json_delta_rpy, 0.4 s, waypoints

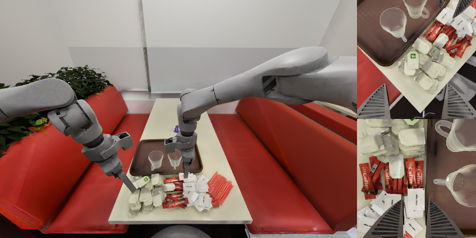R 329 -10 75, 0 0 -100, 100 8 0, 51. L 234 243 142, 15 -15 -98, -71 -70 0, 119. Base. Camera -115 25 637, 87 0 -50, 0 -100 1

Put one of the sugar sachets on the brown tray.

{"right": {"position": {"x": 1.1, "y": 0.4, "z": -31.0}, "rotation": {"roll": -0.1, "pitch": -0.4, "yaw": 0.1}, "grip": 0.43}, "left": {"position": {"x": -0.2, "y": -0.3, "z": -0.1}, "rotation": {"roll": 0.0, "pitch": 0.1, "yaw": 0.0}}, "base": {"forward": -0.3, "left": 0.1, "turn_left": 0.0}}
